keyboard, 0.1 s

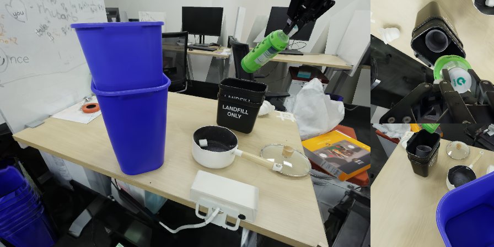R 311 35 586, -22 88 41, -92 -5 -38, 30. Camera 465, 1 53 85, 100 -2 0

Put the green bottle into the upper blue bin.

> a18 r23 s4 k2 e3 j3 x30
